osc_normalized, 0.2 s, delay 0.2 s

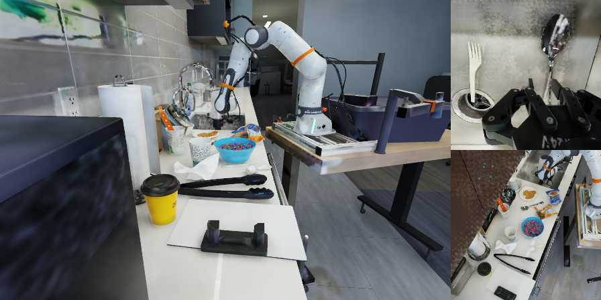R 410 -365 -119, 0 1 -100, 31 95 0, 40. Camera 750 1113 380, -24 -91 -34, -97 25 1

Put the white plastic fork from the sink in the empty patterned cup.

[-0.093, -0.137, 0.034, 0.000, 0.000, 0.000, 0.09]
